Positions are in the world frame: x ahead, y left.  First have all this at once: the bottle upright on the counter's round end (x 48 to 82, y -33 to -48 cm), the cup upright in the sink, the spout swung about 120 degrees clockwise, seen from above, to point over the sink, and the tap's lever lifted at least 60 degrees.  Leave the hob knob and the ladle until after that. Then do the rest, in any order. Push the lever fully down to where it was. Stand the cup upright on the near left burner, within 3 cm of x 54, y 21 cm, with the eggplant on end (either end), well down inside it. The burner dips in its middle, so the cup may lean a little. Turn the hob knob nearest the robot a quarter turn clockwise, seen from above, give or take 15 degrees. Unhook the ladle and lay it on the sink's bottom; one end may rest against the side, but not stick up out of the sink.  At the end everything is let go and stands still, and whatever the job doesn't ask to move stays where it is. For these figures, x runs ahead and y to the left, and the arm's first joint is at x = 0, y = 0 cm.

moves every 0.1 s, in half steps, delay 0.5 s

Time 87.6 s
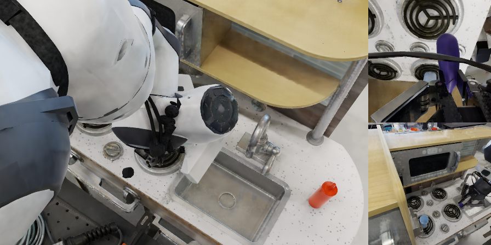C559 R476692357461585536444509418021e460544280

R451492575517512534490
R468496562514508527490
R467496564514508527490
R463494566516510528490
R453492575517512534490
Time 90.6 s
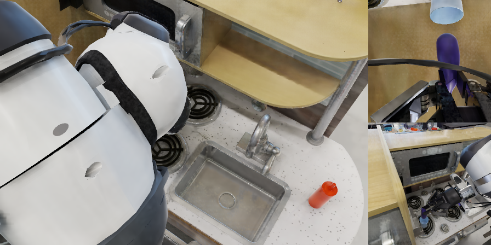C559 R441687391437550559432501427021e474565280

R499496497
R499496497
R500498496
R500498496
R500498496
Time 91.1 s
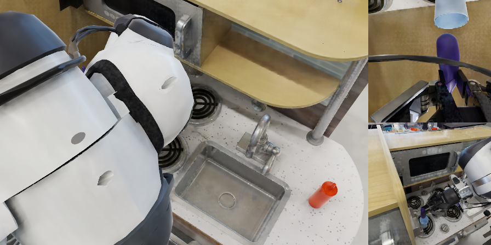C559 R441689392437550560431499428021e475567280

R500498496
R500498496
R500498496
R500498496
R499498495
R499500495
R496500495
R496500495
R496502495
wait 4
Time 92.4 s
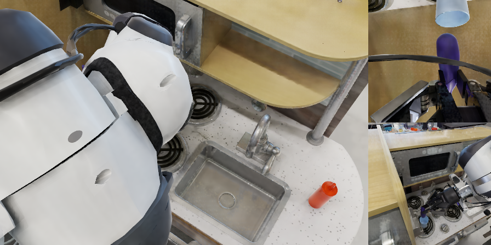C559 R442688392437550560431500428021e474567280

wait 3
R498516499
R494534494
R495548497
R495556501
R496546507e524560495
R499548513507502500490e526568492
R501544517509502501490
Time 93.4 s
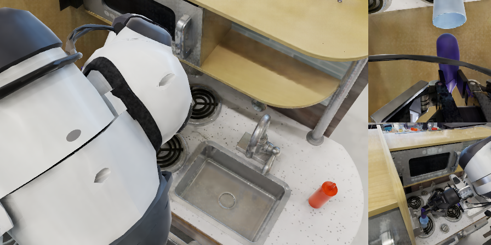C559 R441689391437551559431499427021e474567280

R504540521510502503490
R506530522510502503490
R508528521511502502490
R508528518511502502490e524562484
R506530517509502501490e525564482
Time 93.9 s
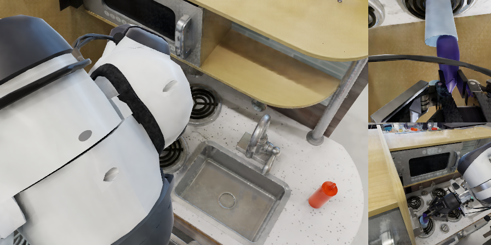C559 R440697388437553557432497427021e475570281

R505530519508504502490
R504526521509506505490
R504518525509506505490
R504510525509504505490
R504506525509504505490
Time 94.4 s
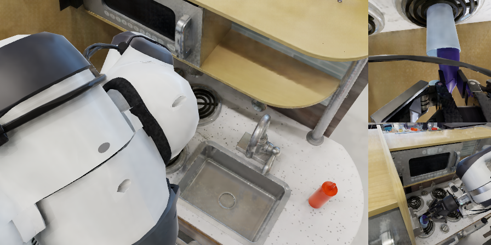C559 R440701388437553556433498426021e477575281

R505502524507504504490
R503502523507504504490
R501502522507504504490
R500502519507504504490
R500504512505504503490
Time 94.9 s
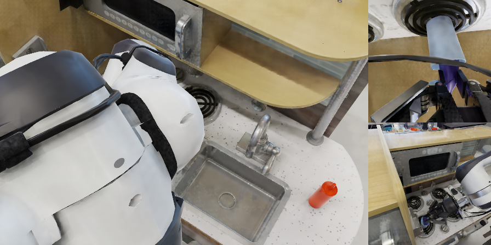C559 R440704388437553557432498426021e478579281

R501506505
hold
hold
hold
R498496499
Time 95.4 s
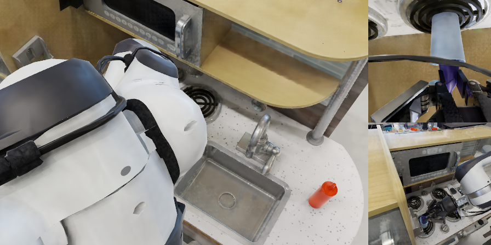C559 R440704390437551559431499427021e479581280

R498496499
R498498496
R499500495
R499500495
R499500495
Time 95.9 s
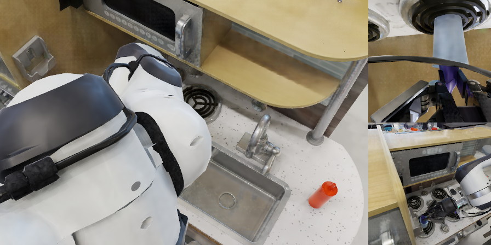C559 R441705391437549560431499428021e479584279

R499500495
R499500495
R499500495
R499500495
R499500495
R500500496
R500500496
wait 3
R498498503499500502537
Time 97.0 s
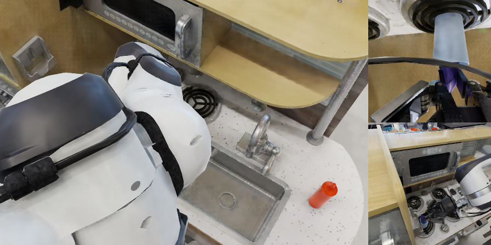C559 R440704391437549560431500428021e479584279

R500498504499500502537
R500498504499500502536
R500500504499502502527
R509488496501502503518e507500483
R519478488501502503510e509490473
